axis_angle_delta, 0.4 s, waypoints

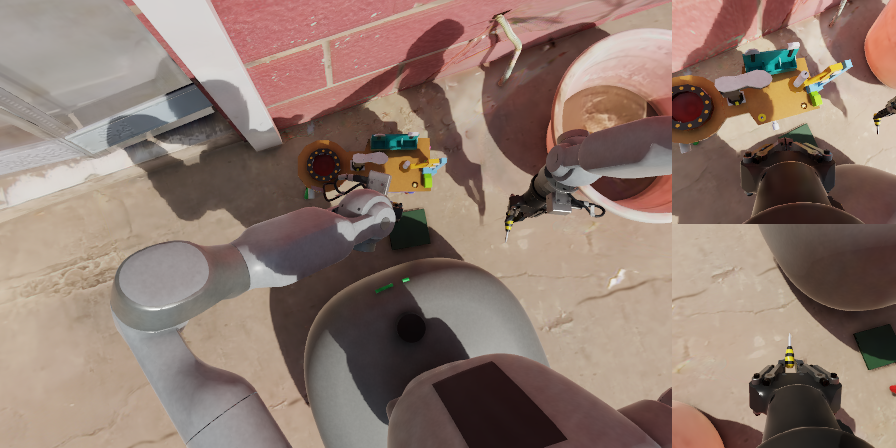R 233 -352 81, -30 15 -94, 40 92 2, 17. L 366 -49 158, 7 -28 -96, -53 -82 21, 0. Camera 312 99 1142, 5 -2 -100, -32 -95 0

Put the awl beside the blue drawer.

right position: 2.2 3.6 1.6; rotation: 0.42 -0.27 0.86 10.2; gripper: 0.0
left position: 0.2 1.0 -0.1; rotation: 0.94 -0.12 0.33 0.2
